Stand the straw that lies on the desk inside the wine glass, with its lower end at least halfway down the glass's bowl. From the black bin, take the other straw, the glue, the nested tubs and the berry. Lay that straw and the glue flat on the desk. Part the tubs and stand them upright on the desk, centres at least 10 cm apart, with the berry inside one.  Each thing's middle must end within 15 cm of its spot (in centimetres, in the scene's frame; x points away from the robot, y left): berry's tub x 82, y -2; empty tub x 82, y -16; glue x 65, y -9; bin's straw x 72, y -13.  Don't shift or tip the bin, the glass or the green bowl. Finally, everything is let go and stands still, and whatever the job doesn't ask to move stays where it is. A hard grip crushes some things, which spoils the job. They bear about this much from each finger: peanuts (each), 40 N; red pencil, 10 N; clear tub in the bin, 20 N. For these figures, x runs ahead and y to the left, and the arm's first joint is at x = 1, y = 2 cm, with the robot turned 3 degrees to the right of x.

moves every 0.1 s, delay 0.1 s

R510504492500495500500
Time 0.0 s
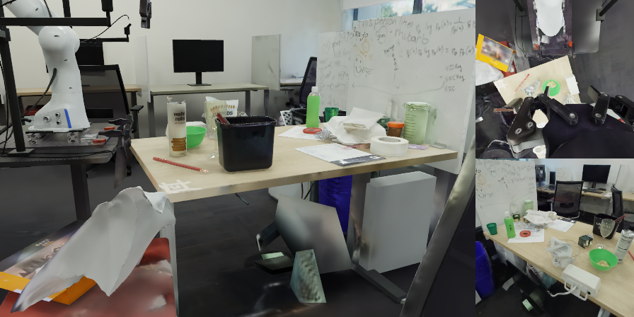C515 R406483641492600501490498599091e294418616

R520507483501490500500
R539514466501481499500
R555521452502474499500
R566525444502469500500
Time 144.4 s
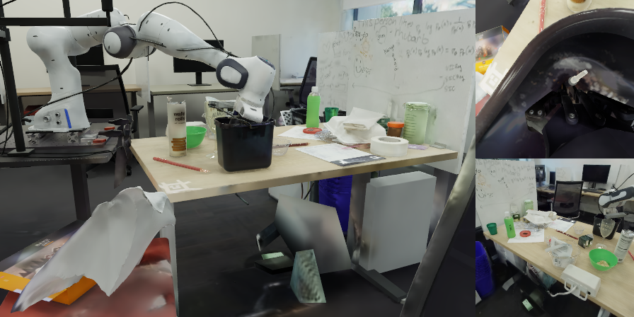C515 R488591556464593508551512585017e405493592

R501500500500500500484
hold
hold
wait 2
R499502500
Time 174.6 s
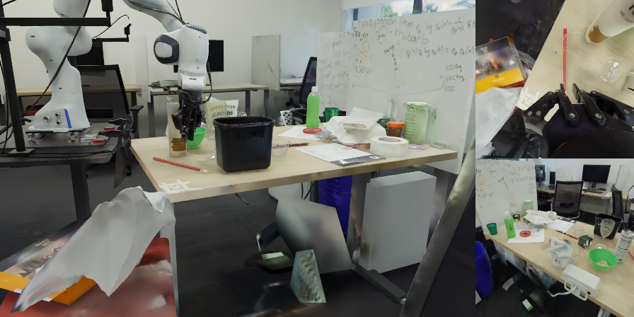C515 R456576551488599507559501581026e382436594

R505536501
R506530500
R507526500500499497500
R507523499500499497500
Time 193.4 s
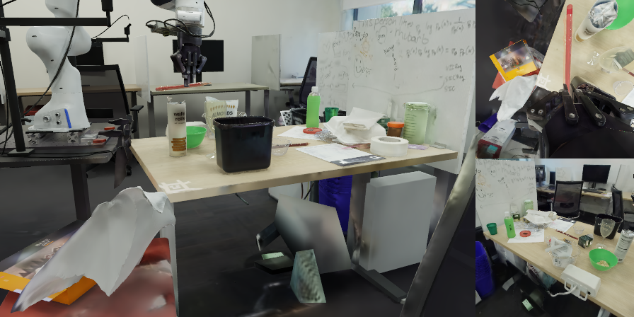C515 R460523550496599487570512571011e361418608

R496449521470524489500
R496449520470525488500
R497453519470525487500
R497456518470525488500
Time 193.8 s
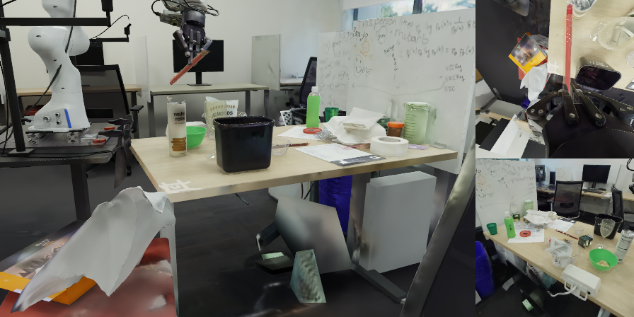C515 R463507554501590455587522545011e353414615

R497461517470525489500
R498464516470525489500
R504467518469526490500
R510470519469526490500
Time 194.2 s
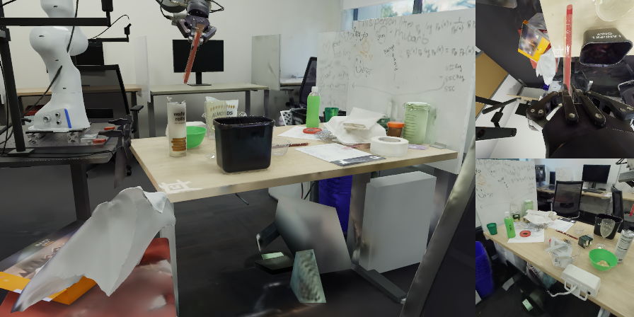C515 R464496560497571429597519515011e354414619

R516482521469526490500
R520494521469526490500
R520504522472524492500
R520509523475522493500
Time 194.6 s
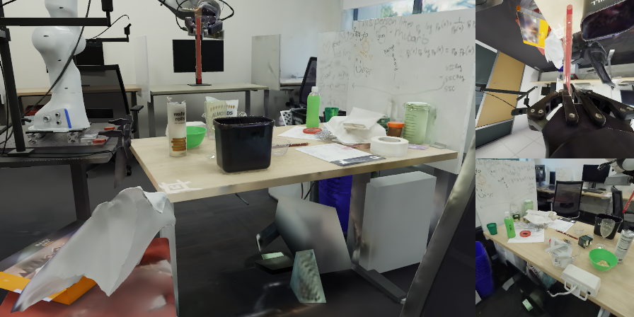C515 R467491567485546413599507486011e365419623

R517512525484515496500
R514513526491509498500
R508510521497505500500
R503505517499504501500
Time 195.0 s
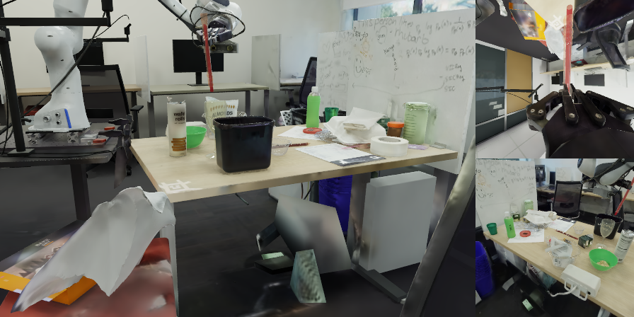C515 R473496575478535409597498476011e378427626

R499500510501503502500
R496499506501503502500
R495499503501503503500
R494499503501503503500
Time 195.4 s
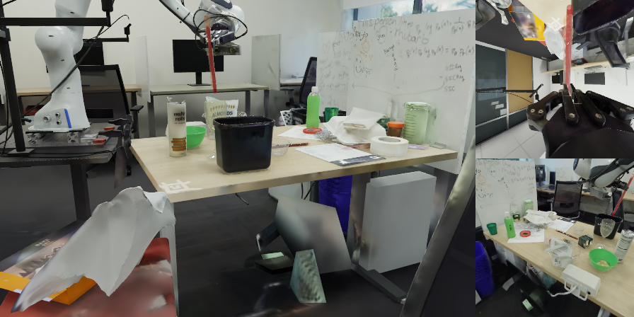C515 R474496577477534409597497475011e380428627

R494500503502503503500
R494500503502502503500
R495501503502502503500
R496502502502501502500
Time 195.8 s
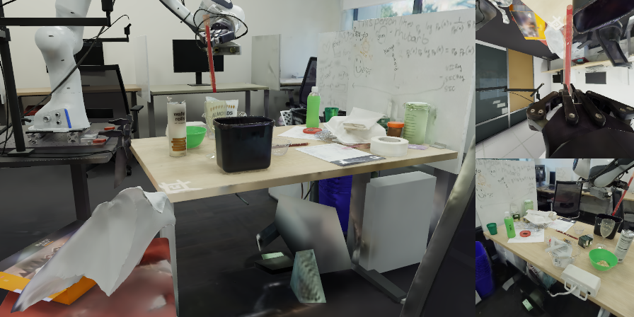C515 R473495577476533409596498474011e381429627

R497502500502501502500
R499501499
hold
hold
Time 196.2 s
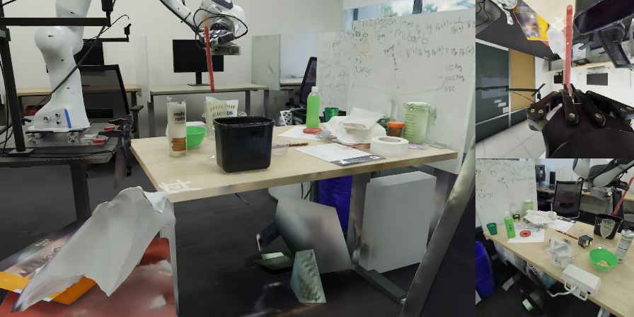C515 R472496577474534410596500472011e381429627

hold
hold
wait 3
R500513503
R501526506
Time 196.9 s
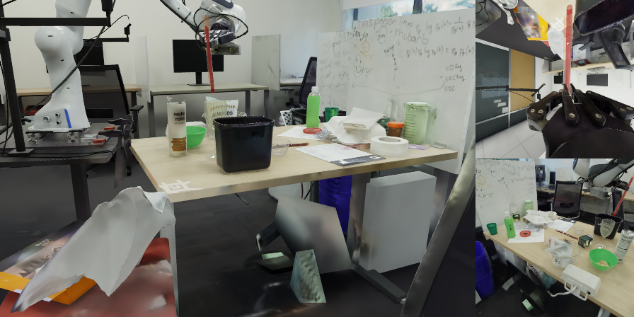C515 R473496577474534410596501473011e382430627

R502538508
R503545509
R505548510
R506547511500499497500
